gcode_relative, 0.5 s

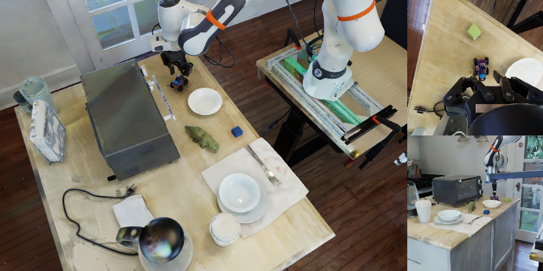R 503 -321 71, -2 0 -100, -41 91 1, 55. Camera 898 475 1015, -29 -45 -85, -84 54 1

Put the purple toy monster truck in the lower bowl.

G91 G1 X-0.5 Y-0.8 Z-16.2 A0.1 B0.0 C1.2 S54.7
